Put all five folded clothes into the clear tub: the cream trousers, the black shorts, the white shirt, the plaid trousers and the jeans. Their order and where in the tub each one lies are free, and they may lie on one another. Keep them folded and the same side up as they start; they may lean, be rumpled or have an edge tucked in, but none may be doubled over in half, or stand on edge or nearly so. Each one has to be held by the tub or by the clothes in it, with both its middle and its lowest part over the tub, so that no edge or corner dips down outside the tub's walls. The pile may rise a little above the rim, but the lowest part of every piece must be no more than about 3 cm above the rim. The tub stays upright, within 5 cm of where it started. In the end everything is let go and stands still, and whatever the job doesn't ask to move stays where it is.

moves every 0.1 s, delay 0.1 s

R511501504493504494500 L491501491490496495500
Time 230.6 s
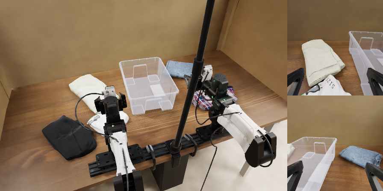C540 R566656481456496589589510545096 L456666450477510597597495523096

R523501508485509489500 L482502482479492491500
R543492514481517484490 L469487470482482487489
R555480518482521482490 L463473464491476486489
R566481523475521481488 L460479459491470481487
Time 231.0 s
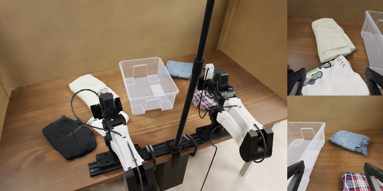C540 R579661485475528593597506524087 L446673438463541583589490545086

R570485525468519482493 L461486457488468476492
R571489528464513488489 L466492459489468471491
R571494529463508492492 L468496460492467470494
R568506529464501499495 L472502462497466469500
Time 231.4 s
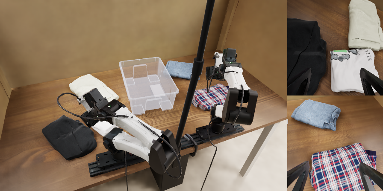C540 R604663492501573569600500499074 L435677419453571552555478580072

R565517529465496504500 L474506463499466470500
R560530527468492511500 L478511463503465470500
R557536528472490515500 L480515463505463470500
R553540527476489519500 L482518465508464472500
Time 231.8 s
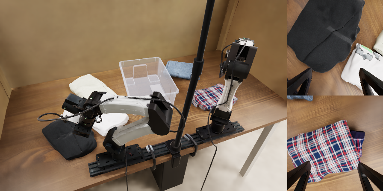C540 R622674497491595530599511496073 L431684405466588533512470595072

R550541527480489521500 L482518467510465474500
R541532524488490518500 L484512475510471481500
R532525521494492514500 L485506482509478488500
R519510515501494508500 L485496491506487497500
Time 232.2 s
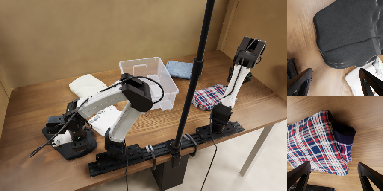C540 R638690503464593498593535496073 L431695393488595530462468587072

R511502513504496503500 L485491496504493502500
R504497508504497501500 L486489499503497504500
R503498507504498501500 L486490499502498504500
R502500505503499501500 L487490499502498504500
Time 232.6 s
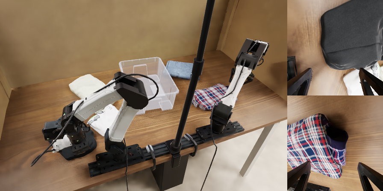C540 R640691505463593498593537499073 L430696393489594531457467584072

R502500505 L487490499502498505500
R502500504 L490492500501499504500
R502501503 L494495500
R502501501 L496497500
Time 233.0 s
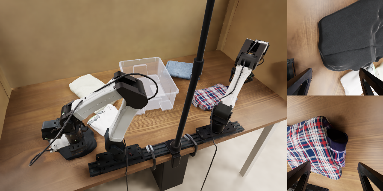C540 R640690506462593500593538501073 L428694392486594532457465583072

L498499500
hold
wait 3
L500513502499499499500
L500526505498499498500
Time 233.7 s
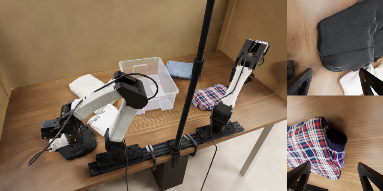C540 R641691506462593500592538501073 L425693392482593532458463583072

L506541508497498495500
L516552509496497490500
L518546505496496491500
L519538501496496491500
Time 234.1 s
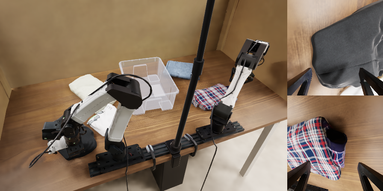C540 R641691506462593500593538501073 L422703395480593531458464583072

L517532499497498493500
L516530499498499493500
L518524500498500493500
L520519499498500492500
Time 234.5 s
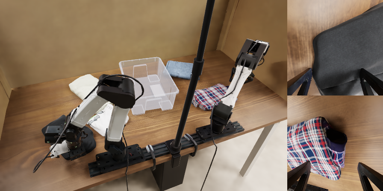C540 R641691506462593500593538501073 L421710395480593531456463582072

L519518502503500496482
L517519505509500499482
L518519507513501500477
L519518510516502501483
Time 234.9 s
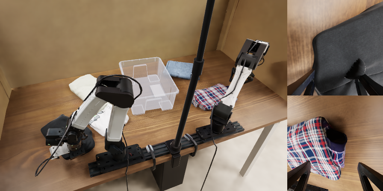C540 R641691506462593500593538501073 L420711397475590537457456579056

L518516512517503502471
L521516514518504502471
L526517513512504498460
L530519511506504494460
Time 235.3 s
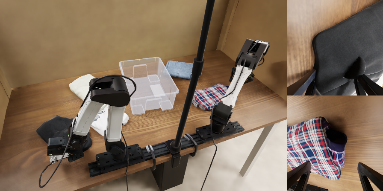C540 R641691506462593500593538501073 L415710399463576554465435567054

L530520508502503491460
L530520506501502490490
L530521505500502489490
L529521505499501489490
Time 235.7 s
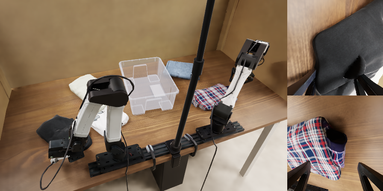C540 R641691506462593500592538501073 L416710400462574556467433566054

L528520504498501489490
L528510506495502486490
L524499506492503483490
L515478506485503482490
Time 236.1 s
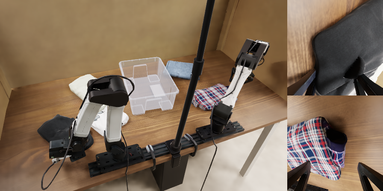C540 R641691506462593500592538501073 L422710403473577558461436567054

L497458502480502486490
L480439503477500491490
L474432505476498493490
L473431509476495493490
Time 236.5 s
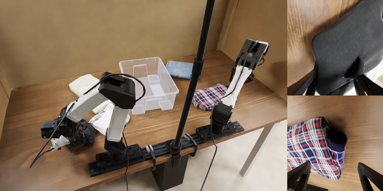C540 R641691506462593500592538501073 L424694405495591540456462582053

L473432512476494493490
L473438513477493493490
L474441514479493495490
L477452512482493498490
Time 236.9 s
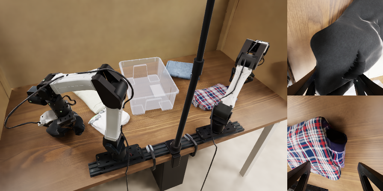C540 R641691506462593500592538501073 L418672410508598517453489588053

L481463509485494500490
L488478503490495502490
L492488500494496503490
L496493498497497503490
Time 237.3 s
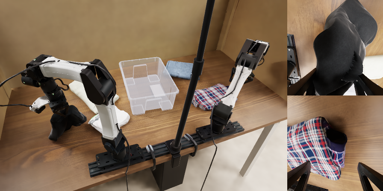C540 R641691506462593500592538501073 L414664412510599507450499586053

L498494500498499502490
L497496501499499502460
L497496501499500502469
L497496501499500502469
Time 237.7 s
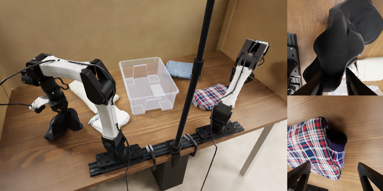C540 R641691506462593500592538501073 L414663412510599505449501586032

L498497501500500502469
hold
hold
hold
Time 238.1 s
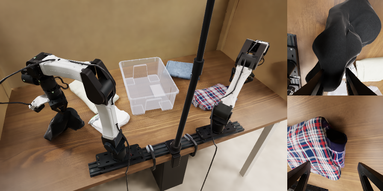C540 R641691506462593500592538501073 L414662412509599505449501586031

hold
hold
hold
hold
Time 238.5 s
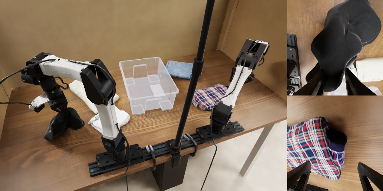C540 R641691506462593500592538501073 L414662412509599505449501586030

hold
hold
hold
hold
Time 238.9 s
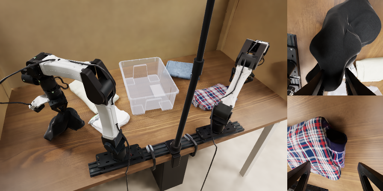C540 R641691506462593500592538501073 L414662412509599505449501586030

hold
hold
hold
hold
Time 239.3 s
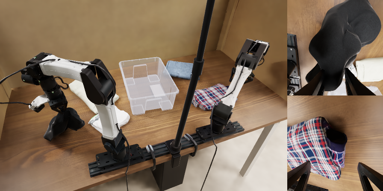C540 R641691506462593500593538501073 L414662412509599505449501586029

hold
hold
hold
hold
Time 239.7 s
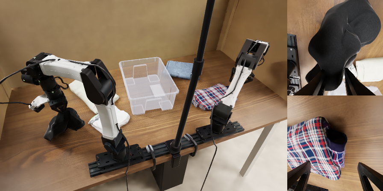C540 R641691506462593500593538501073 L414662412509599505449500586029

hold
hold
hold
hold
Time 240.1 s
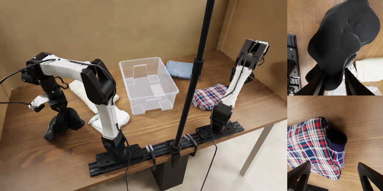C540 R641691506462593500592538501073 L414662412509600505449500586028

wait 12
L500492500501500503490
L500484500503499506490
L501460503508500516490
L502441507513500523500
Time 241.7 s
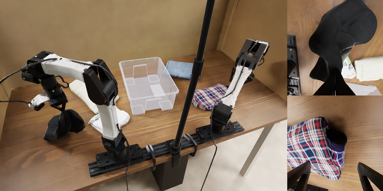C540 R641691506462593500593538501073 L414659412504600507449496586000

L508421516518502529500
L514411524521505530500
L500500500500500500500
L500500500500500500500
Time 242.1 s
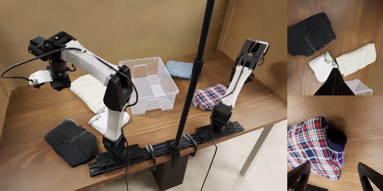C540 R641691506462593500593538501073 L416631417468591527461461583000

L497513499497499495500
L498503502
hold
L499502500
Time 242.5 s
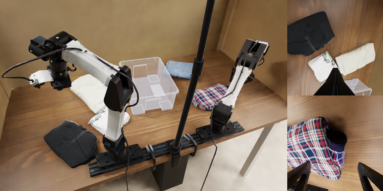C540 R641691506462593500593538501073 L415635417472593524458465584000

L499502500
L500514493498504498514
L502526485496507496512
L506548471494513493532
L509564462493518491524
L513574458495522490536
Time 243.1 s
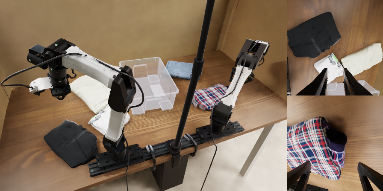C540 R641691506462593500593538501073 L416646408478595521461472587036

L515576459498525490525
L519575460502525491522
L522575462506524493511
L527572466509521496505
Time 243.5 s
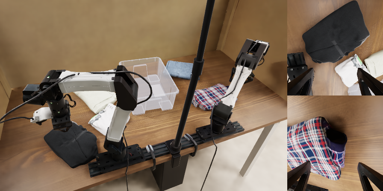C540 R641691506462593500593538501073 L420671392491597522472477593071

L529569469511518498500
L526556479512514499500
L522544487511511500500
L515527497509508500500
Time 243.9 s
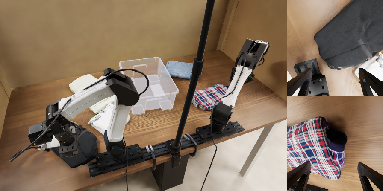C540 R641691506462593500593538501073 L427688382494596529479470593071

L510515503507506500500
L506509506506504499500
L506508505505502498500
L507508505505501498500
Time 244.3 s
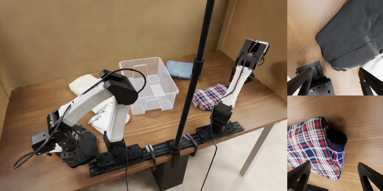C540 R641691506462593500593538501073 L428691381494594532485467593071

L507508505505500497500
L505507504504500498500
L502504503
L501502501
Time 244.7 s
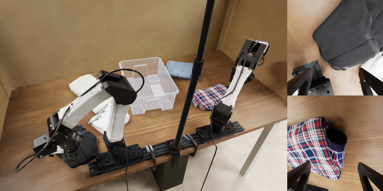C540 R641691506462593500593538501073 L430693382496593536485464592071

hold
hold
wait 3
L501513502498499499500
L501526505497498499500
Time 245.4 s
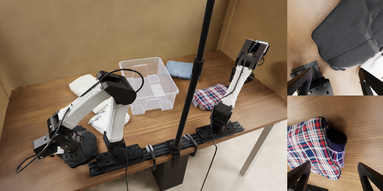C540 R641691506462593500593538501073 L429694382494593536485464592071

L504536508496496497500
L505540510496495496500
L506534507496495495500
L507527504497496495500
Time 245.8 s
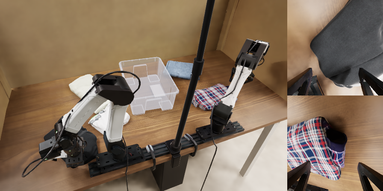C540 R641691506462593500593538501073 L429707384493594533483466593071

L505521501498497496500
L504520499498498496500
L505515499497499496500
L507513497496499495500
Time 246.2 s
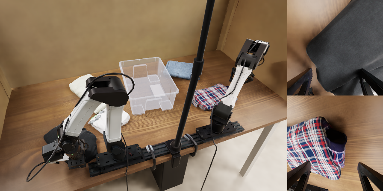C540 R641691506462593500593538501073 L428711386491593536482463591071

L508514500501499496483
L508515504508500498483
L508515505512500499477
L511514507514502498482
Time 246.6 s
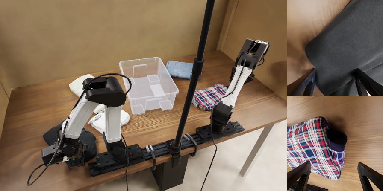C540 R641691506462593500593538501073 L425711388485588546480452585055

L513514509515504498471
L500500500500500500500
L500500500500500500504
L503501492495502499500
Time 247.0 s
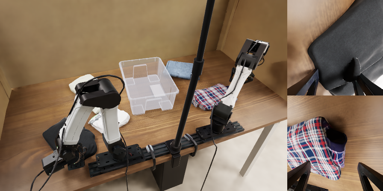C540 R641691506462593500593538501073 L425710389482582554479443580051

L505501493495501498500
L503501493495501499500
L502501493495501498500
L503501493495501498500
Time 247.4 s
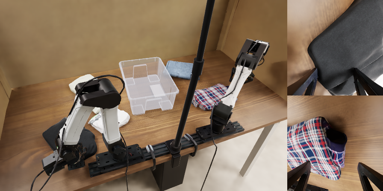C540 R641691506462593500593538501073 L425710389482582554479443579055

L502501493495501498500
L502501493495501498500
L501501494495501499500
L500501494496501499500
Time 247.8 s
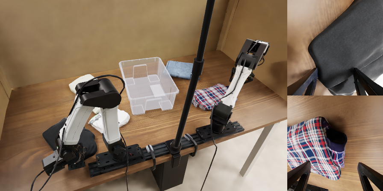C540 R641691506462593500593538501073 L425710388483583553479444580055

L500501495497501500500
L499501496
L499501497
L499500497
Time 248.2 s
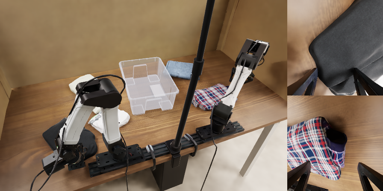C540 R641691506462593500593538501073 L426710388483583553479445581055

L499500497
L499500497
L499500498
L499500498
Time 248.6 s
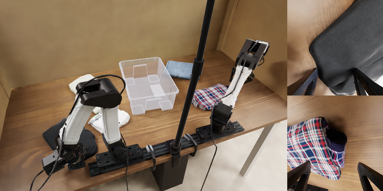C540 R641691506462593500593538501073 L426711388484584552480446581055

L499500498
L498500498
L499500498
L499500498
L499500498
L498504500500501498493
L498508501500501495493
L497508504503501496484
L498508507505501498487
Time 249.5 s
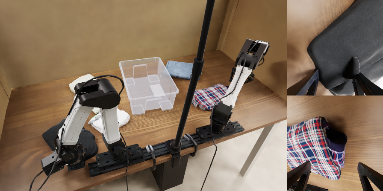C540 R641691506462593500593538501073 L426711387486584553479446581049

L498510509507501499477
L500513511508501500482
L504514509505501499461
L508514507502502497464
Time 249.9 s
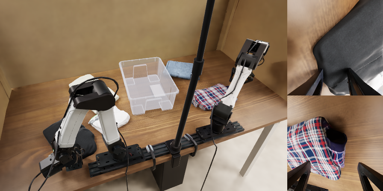C540 R641691506462593500593538501073 L423711389483579559480439577037

L511514505500502495465
L512514504499502495465
L510501506495503491490
L508487509491505487490
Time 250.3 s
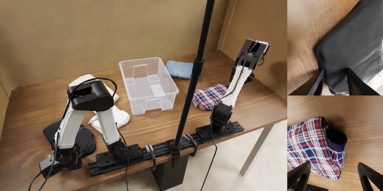C540 R641691506462593500593538501073 L422711390482578560480438576035

L502464513483505482490
L494444516478502483469
L480431518477496488488
L475426521478491491491
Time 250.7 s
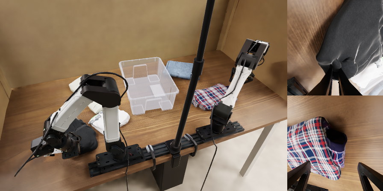C540 R641691506462593500593538501073 L424695394507591540480462590010

L474427526482487492491
L473428530485486494491
L476443529490486495491
L480457526493487496491
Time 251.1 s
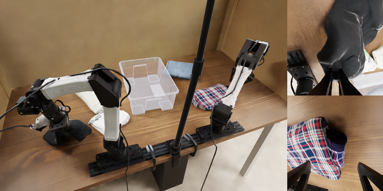C540 R641691506462593500593538501073 L417670400512597519474484595010

L488477519497489496491
L493489515501492498491
L497497512503494498491
L499497512504496498491
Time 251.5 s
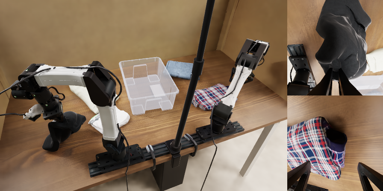C540 R641691506462593500593538501073 L414665401513598514467491594010

L499497513505498498491
L499497513505498499491
L500497512505499499491
L500497509505499499491
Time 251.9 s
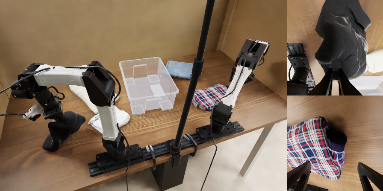C540 R641691506462593500593538501073 L414665403513598515465491593010

L500498507504500500491
L501500504
hold
hold
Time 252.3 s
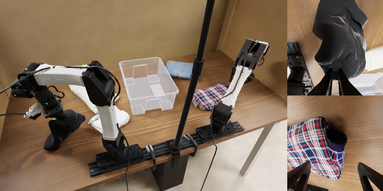C540 R641691506462593500593538501073 L414664405514597518464488593010

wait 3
L500492500501500503491
L500484500502499507491
L500463504506498516491
L501443507509498525491
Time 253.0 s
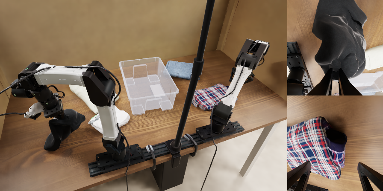C540 R641691506462593500593538501073 L414663405512597519464486592010

L504417517515500534491
L509403525518502537491
L517399537522507534491
L522401545525510529491
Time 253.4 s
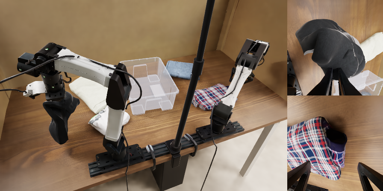C540 R641691506462593500593538501073 L415634413473590536479459589010

L532419554526516518491
L540435558526520510491
L548459562523524501491
L552473564520526496491
